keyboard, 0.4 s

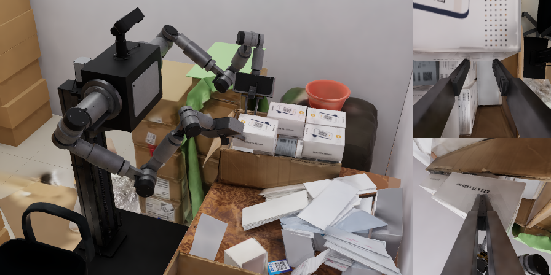R 134 1054 1537, 66 62 42, -74 45 50, 0. L 174 1054 1685, -11 92 -38, -96 -1 27, 31. Camera 1331, 0 56 83, 100 0 0

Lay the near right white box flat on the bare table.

R> a13 s13 e1 L> a10 f1 s14 e1 x1
